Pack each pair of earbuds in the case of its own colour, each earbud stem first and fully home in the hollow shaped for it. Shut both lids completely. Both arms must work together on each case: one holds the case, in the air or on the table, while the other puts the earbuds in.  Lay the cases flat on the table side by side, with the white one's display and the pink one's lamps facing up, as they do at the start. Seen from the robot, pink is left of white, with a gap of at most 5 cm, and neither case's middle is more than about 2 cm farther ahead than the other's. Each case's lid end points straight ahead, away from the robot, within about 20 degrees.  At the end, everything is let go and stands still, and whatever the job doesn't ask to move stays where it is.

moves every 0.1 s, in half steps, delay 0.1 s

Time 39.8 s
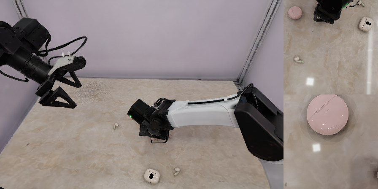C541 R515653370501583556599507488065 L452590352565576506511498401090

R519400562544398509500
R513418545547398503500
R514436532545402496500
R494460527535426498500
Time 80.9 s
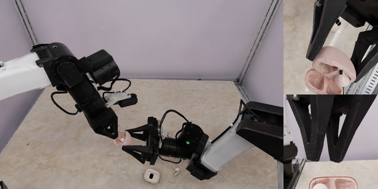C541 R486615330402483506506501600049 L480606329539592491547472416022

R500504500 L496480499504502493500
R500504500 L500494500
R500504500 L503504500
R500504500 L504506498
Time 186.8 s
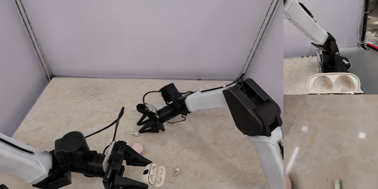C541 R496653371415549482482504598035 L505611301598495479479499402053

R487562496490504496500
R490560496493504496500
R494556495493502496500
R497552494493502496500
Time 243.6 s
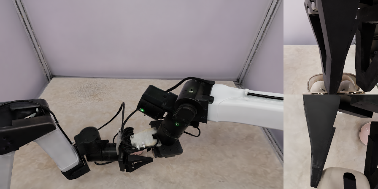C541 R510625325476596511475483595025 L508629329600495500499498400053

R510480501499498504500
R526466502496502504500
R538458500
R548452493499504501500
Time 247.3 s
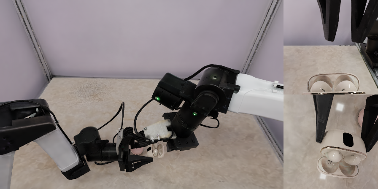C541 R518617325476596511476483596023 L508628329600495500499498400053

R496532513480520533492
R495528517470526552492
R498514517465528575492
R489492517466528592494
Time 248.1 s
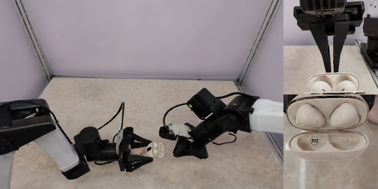C541 R527636328440580495505510599000 L508628329600495500499498400053

R428490498505492524500
R434470501505492518500
R455452504503496514500
R462436508506496514500
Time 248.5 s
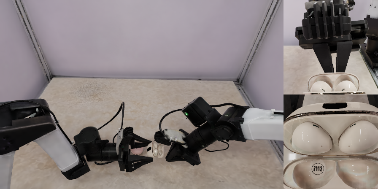C541 R520639327436577494503510599000 L508628329600495500499498400053

R466428507508496515500
R475432501505496513500
R481442496503496508500
R481444496502496507500
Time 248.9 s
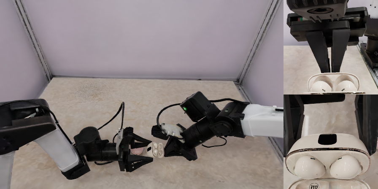C541 R518634328434575496503508600000 L508628329600495500499498400053

R476446496502496507500
R470450497502496507500
R473440505506494511500
R481430512509494514500
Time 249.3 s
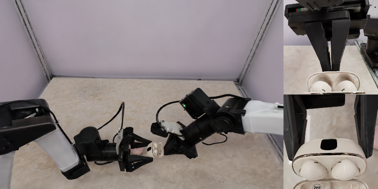C541 R517631328435576495503510599000 L508628329600495500499498400053

R485416510507492507500
R486406503506490497500
R489408498504490493500
R496430493502492489500
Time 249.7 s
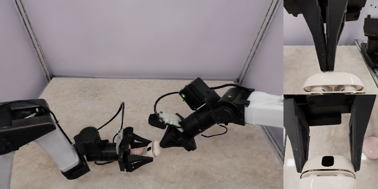C541 R514618331433574496502507600000 L508628329600495500500498400053

R507470487500494486500
R510490487501494487500
R505492491503494491500
R501488496506494497500
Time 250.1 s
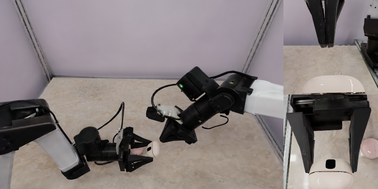C541 R515617330438578494502509600000 L508628329600495500500498400053

R496482499506494500500
R494480500507494501500
R493480502506496503500
R496488502
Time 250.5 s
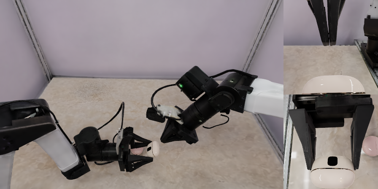C541 R515615329438578494500508600000 L508628329600495500500498400053

hold
hold
hold
hold
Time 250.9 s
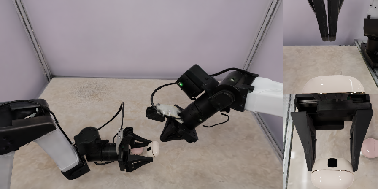C541 R515615329438579494499507600000 L508628329600495500500498400053

R513480504500502503500 L509512503490498505490
R527462509499504507500 L520526505481494512490
R527430512499502504500 L547540511462486522490
R524400512 L573550519449480531490
R511372497500498503500 L593552524437470537490
R507376481496496499500 L594558525432462543490
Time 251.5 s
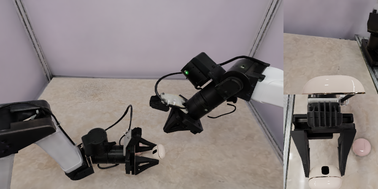C541 R516600333436577498500502600000 L517632328600505504505482402053

R513420474488496492500 L581574519429452552490
R519458474486498489500 L570584511430446557490
R520494473486498489500 L545586504435438563490
R516508477487498490500 L527586501440432567490
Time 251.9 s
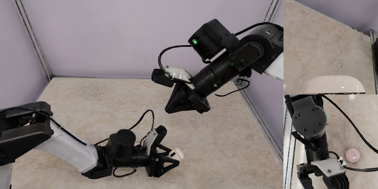C541 R517587332436577498500502600000 L529638328595526516526460412053

R509510484491498495500 L497584500451424569490
R502506489494498497500 L473582502461418571490
R498502493 L441578507477414571490
R497502494 L416576514488410574490
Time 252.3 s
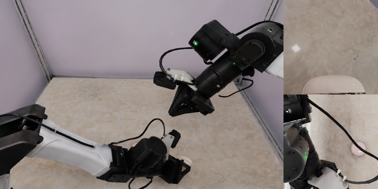C541 R519588330438579496500506600000 L534643324577554532560453435053

R498500496 L390566526504408575490
L374550535516408573490
L365522541533416567490
L363498541544424564490
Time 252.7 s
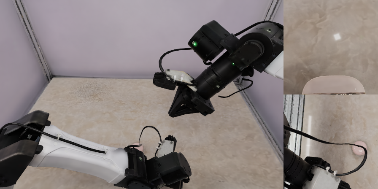C541 R519588330439579495500506600000 L526649324543573554590474465053

L381482536544442552490
L405472531542456543490
L429478526532472530490
L450484521525482523490
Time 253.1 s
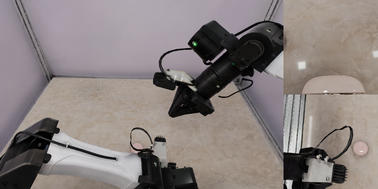C541 R518588330439579494499507600000 L515647327513569571599495487053

L464492518519490518490
L475494515515494514490
L482494510513496512490
L483496509512496511490
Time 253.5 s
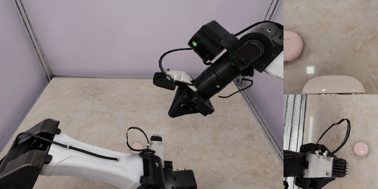C541 R518588330438579494499507600000 L511646328507566575600499491053

L486496509509496511490
L490496507506498508490
L494496503504500504490
L496496502
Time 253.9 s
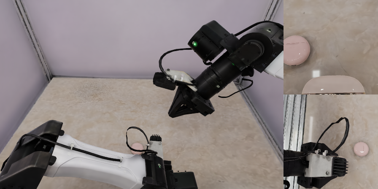C541 R518588330438579494499507600000 L510646330503564577600504493053

hold
hold
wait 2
L518504519497500492490
L535510541494498483490
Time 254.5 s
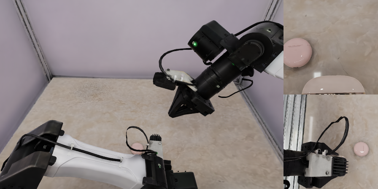C541 R518588330438579494499507600000 L509646330503563578600504493053

L543518574497500486490
L545528600497500492490
L540538603499500499490
L538542591499504501490
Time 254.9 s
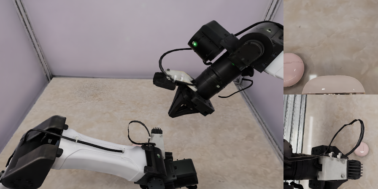C541 R518588330438579494499507600000 L512648342502561579600502496053

L531548557496506502490
L525554535494508503490
L522550515494508500490
L519548507493506499490
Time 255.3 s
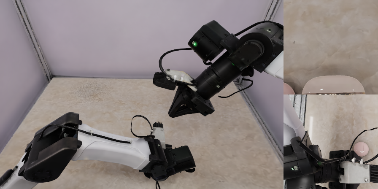C541 R518588330438579494499507600000 L513655349500561579600506495053

L516540504493504496490
L510538501491504497490
L507534501493504499490
L504532501492504500490
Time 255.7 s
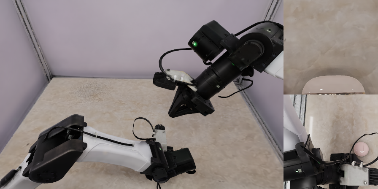C541 R518588330438579494499507600000 L515657349501560580600505494053

L503530500492502500490
L503528500492502500490
L503528500492502500490
L503528500492502500490
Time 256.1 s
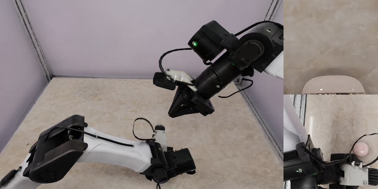C541 R518588330438579494499507600000 L515657349502561580600505494053

L503524500492502500490
L501516501
L500506503
hold
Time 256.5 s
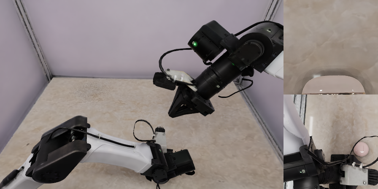C541 R518588330438579494499507600000 L515661349502563577600506493053

hold
hold
hold
L500498500500500500514
